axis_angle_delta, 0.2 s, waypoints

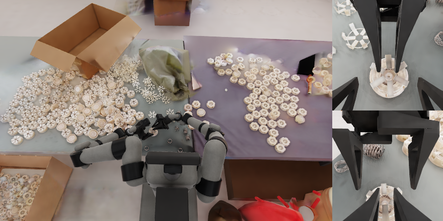R 387 120 59, -38 84 -40, 91 41 -1, 18. L 375 146 51, 33 -71 -62, -90 -43 1, 76. Camera -188 19 1233, 52 1 -85, 3 -100 0

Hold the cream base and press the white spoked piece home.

right position: 0.1 0.2 0.2; rotation: 0.70 0.02 0.72 2.1; gripper: 1.8
left position: 0.4 -0.2 -0.4; rotation: 0.39 -0.92 0.01 0.2; gripper: 7.7
